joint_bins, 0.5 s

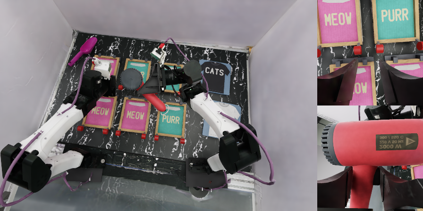R joints 27 97 66 45 -72 79, 265 25 320, -17 98 5, 40 12 -91, 54. L joints -17 79 53 -15 -7 -7, 358 204 130, 74 -11 -66, -14 -99 1, 48. Camera 38 -43 856, 30 0 -95, 4 -100 1

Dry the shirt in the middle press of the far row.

123 123 119 139 124 136 101 111 152 116 165 114 118 142
